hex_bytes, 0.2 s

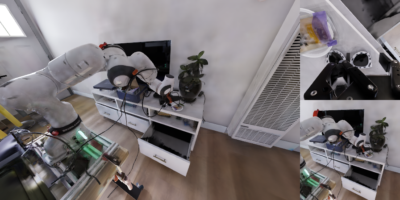R 114 582 793, -7 97 22, -95 0 -30, 63. Camera 1121, -4 54 84, 100 7 0

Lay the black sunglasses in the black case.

81580089480080080047E
